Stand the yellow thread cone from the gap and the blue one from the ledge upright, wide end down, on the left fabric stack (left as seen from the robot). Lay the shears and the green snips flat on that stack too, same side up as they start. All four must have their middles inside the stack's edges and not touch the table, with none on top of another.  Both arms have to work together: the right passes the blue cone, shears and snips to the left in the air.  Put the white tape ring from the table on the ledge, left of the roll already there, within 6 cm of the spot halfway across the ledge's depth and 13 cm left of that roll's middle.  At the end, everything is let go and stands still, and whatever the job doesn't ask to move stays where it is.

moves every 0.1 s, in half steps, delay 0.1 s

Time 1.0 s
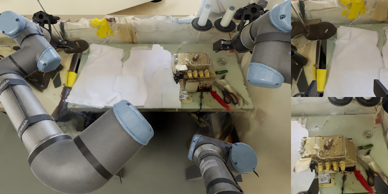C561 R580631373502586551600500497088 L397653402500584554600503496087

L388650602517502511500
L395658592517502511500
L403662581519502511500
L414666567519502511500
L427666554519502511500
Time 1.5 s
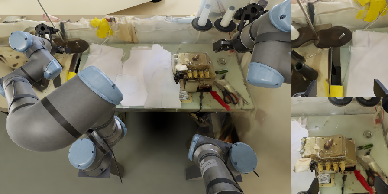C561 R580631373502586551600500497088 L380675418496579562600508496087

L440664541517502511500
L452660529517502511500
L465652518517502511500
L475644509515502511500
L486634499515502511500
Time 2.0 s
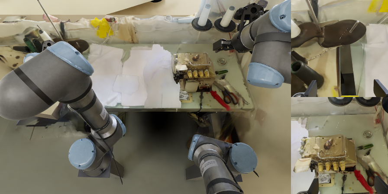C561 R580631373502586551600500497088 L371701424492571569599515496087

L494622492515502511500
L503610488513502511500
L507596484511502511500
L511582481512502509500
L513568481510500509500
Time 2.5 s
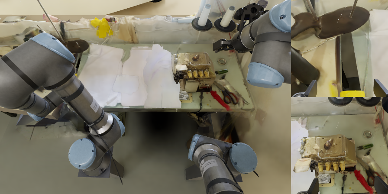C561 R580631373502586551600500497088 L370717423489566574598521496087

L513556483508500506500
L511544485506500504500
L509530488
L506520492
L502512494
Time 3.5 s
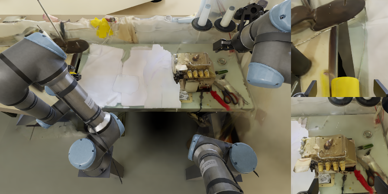C561 R580631373502586551600500497088 L372726420487563577597524497087

hold
L498512502500500500477
L496522502500500500477
L494530502500500500477
L494534502
L494534502502500500490
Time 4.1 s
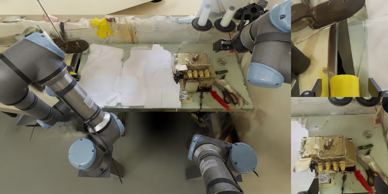C561 R580631373502586551600500497088 L372728420487563577597524497069

L496526502
L496518502502500500460
L498510502500500502460
L498504502500500502460
hold
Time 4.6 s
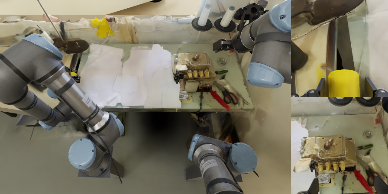C561 R580631373502586551600500497088 L372732420487562577597524497058

L498500502500500500460
L498500502500500500460
L498500500500500500460
L498500500500500500460
hold
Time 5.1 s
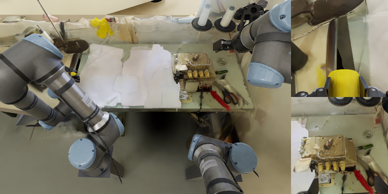C561 R580631373502586551600500497088 L372732421487562577597524497046

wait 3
L500488500
L504478500
L506466500
L506456500
L508450500
L510452501
L508464500
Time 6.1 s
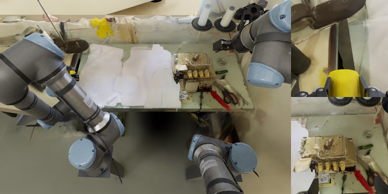C561 R580631373502586551600500497088 L372727421487562577597524497046

L506474500
L504484498
L504492498
L504494500
L502496500
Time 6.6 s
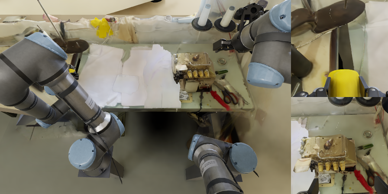C561 R580631373502586551600500497088 L373724421487562577597524497046

hold
hold
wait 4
L500502500496498498490
L500502500492498496490
L500504500486496495490
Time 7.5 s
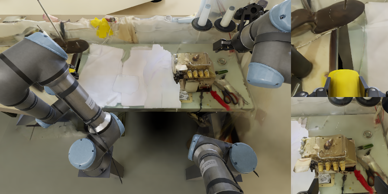C561 R580631373502586551600500497088 L373724420487563577597524497046

L498502498480494493490
L500500496474494493490
L504498492468492490490
L509494486464492490490
L515490479461492490490
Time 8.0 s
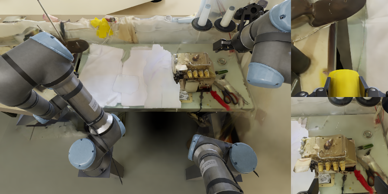C561 R580631373502586551600500497088 L373724420488571569598520497046

L522484469457492490490
L526476461454492491490
L533468452452492493490
L539462442452494493490
L542456434452496495490
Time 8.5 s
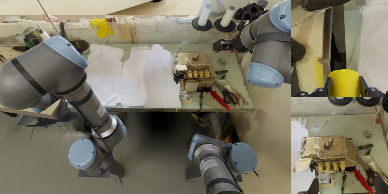C561 R580631373502586551600500497088 L377722415489585551599514498046

L546450428454496497490
L546448424456498500490
L544446422460498500490
L542448426464500500490
L536452432468500500490
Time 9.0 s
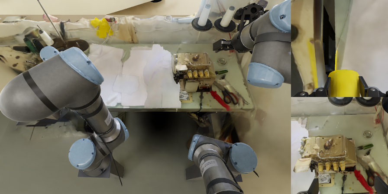C561 R580631373502586551600500497088 L384715405490595529599511497046

L529458444474500501490
L520468459480500501490
L514478473488500501490
L507488484494500502490
L502494492
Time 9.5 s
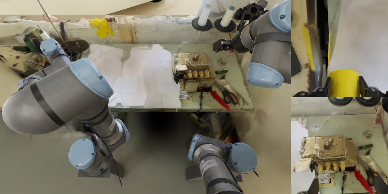C561 R580631373502586551600500497088 L388709397490598517599511495046

L500496498
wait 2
L498504500496500500490
L500516498488498495490
L502532494476496491490
L507552490461492486490
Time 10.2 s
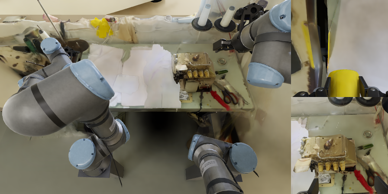C561 R580631373502586551600500497088 L388709396490598514599511495046

L511568483447490483490
L513578477433490482490
L518582469421490482490
L520580463413492485490
L522574459409496487490
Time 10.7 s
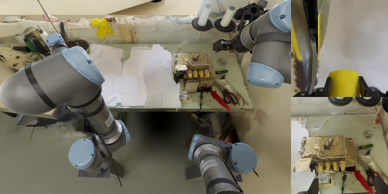C561 R580631373502586551600500497088 L390719393499599486600501498046

L522564457406498491490
L520552459408502495490
L516540463414506497490
L512530469424508500490
L509520476436508500490
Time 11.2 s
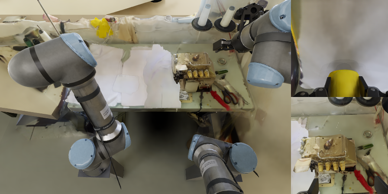C561 R580631373502586551600500497088 L393728387503579439600496500046

L505514484454508501490
L503508490470506500490
L502506496482504501490
L500504498490502499490
hold
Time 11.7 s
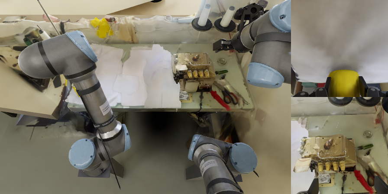C561 R580631373502586551600500497088 L394730385501566425600496497046

hold
hold
hold
L500500502502500500524
L500500502502500500524
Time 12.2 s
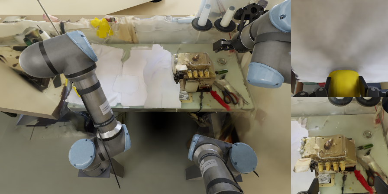C561 R580631373502586551600500497088 L394730385500564423600496497046

L500498502502500500524
L500496502502500500524
L502496502500500500521
L502494502
L501486510
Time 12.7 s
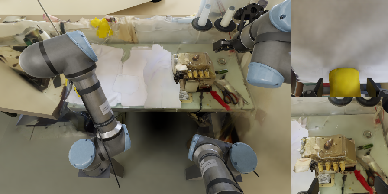C561 R580631373502586551600500497088 L394730385500565424600496497070

L501476516
L501470524
L500464528
L501468526
L501476518
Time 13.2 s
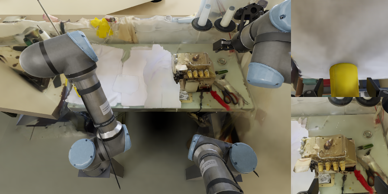C561 R580631373502586551600500497088 L394726388500565424600496497070

L501486512
L502492506
L500496502
hold
hold
